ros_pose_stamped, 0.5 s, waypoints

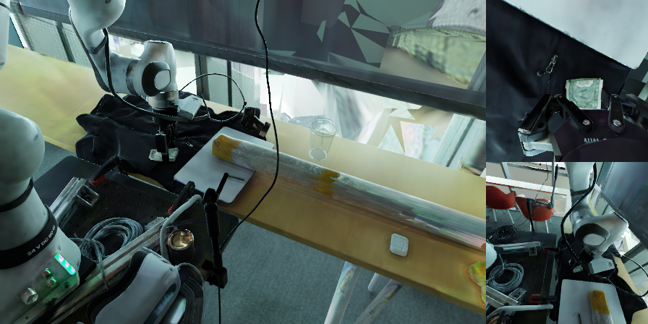R 477 52 23, -20 -9 -98, -90 -38 22, 67. Camera -152 -544 745, 66 34 -67, 47 -89 0
pose: {position: {x: 0.4766, y: 0.0519, z: 0.0230}, orientation: {x: 0.829, y: -0.549, z: -0.060, w: 0.093}}
gripper: {position: 0.0670}

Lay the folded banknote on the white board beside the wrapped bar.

pose: {position: {x: 0.4746, y: 0.0510, z: 0.0296}, orientation: {x: 0.828, y: -0.549, z: -0.062, w: 0.096}}
gripper: {position: 0.0281}
